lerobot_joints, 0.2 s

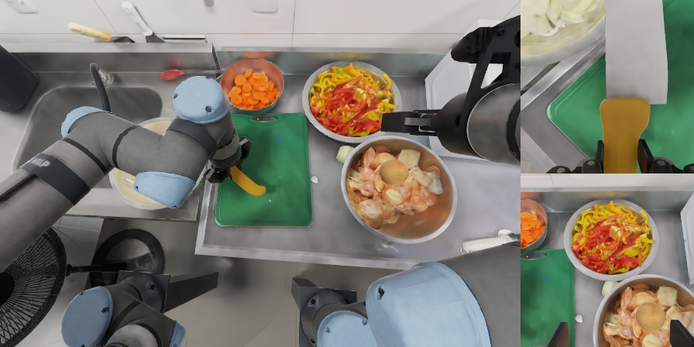R joints -72 -54 -111 -76 81 15, 381 -342 647, 50 -1 -86, 0 -100 1, 87. L joints -111 -86 -114 -71 90 -72, 363 2 411, 0 0 -100, 78 -63 0, 33. Camera 152 -118 1020, 32 7 -94, 8 -100 -5
{"right_j1.pos": -72.3, "right_j2.pos": -53.9, "right_j3.pos": -111.1, "right_j4.pos": -76.3, "right_j5.pos": 81.0, "right_j6.pos": 15.2, "right_grip.pos": 99, "left_j1.pos": -110.6, "left_j2.pos": -85.6, "left_j3.pos": -113.7, "left_j4.pos": -70.9, "left_j5.pos": 89.9, "left_j6.pos": -71.8, "left_grip.pos": 38}

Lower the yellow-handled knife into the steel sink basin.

{"right_j1.pos": -72.3, "right_j2.pos": -53.9, "right_j3.pos": -111.1, "right_j4.pos": -76.3, "right_j5.pos": 81.0, "right_j6.pos": 15.2, "right_grip.pos": 100, "left_j1.pos": -99.4, "left_j2.pos": -91.1, "left_j3.pos": -104.5, "left_j4.pos": -74.4, "left_j5.pos": 89.8, "left_j6.pos": -88.7, "left_grip.pos": 0}
